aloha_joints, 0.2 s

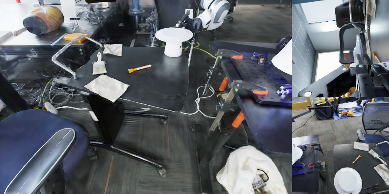R joints -78 65 5 -95 70 85 116, 387 -380 103, 83 56 3, -4 12 -99, 5. Camera 438 463 377, 10 -71 -70, -99 -13 -1
[-1.355, 1.143, 0.080, -1.651, 1.224, 1.484, 2.027, 0.06]

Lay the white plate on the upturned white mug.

[-1.359, 1.242, 0.085, -1.528, 1.170, 1.416, 2.035, 0.00]
